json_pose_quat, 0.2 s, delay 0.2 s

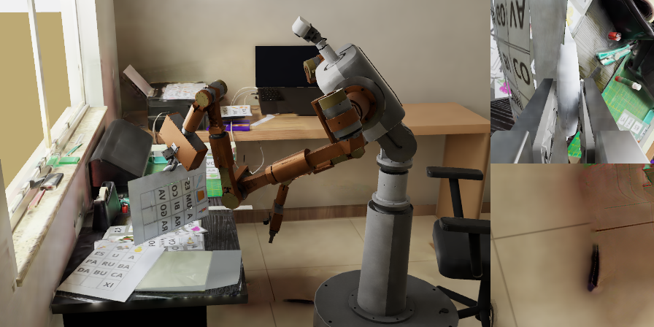R 453 -435 -354, 22 1 -98, 1 -100 -1, 84. L 744 317 260, 42 -36 -83, 64 -54 55, 8. Base. Camera 407 1929 863, 7 -94 -34, -100 -7 0
{"right": {"position": [0.453, -0.435, -0.354], "rotation": [0.003, -0.994, -0.005, -0.110], "gripper": 0.084}, "left": {"position": [0.744, 0.317, 0.260], "rotation": [0.261, 0.869, 0.402, 0.120], "gripper": 0.008}, "base": [0.000, 0.000, 0.000]}

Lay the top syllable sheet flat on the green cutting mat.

{"right": {"rotation": [0.003, -0.994, -0.005, -0.111]}, "left": {"rotation": [0.261, 0.870, 0.402, 0.119], "gripper": 0.000}, "base": [0.007, -0.018, -0.036]}
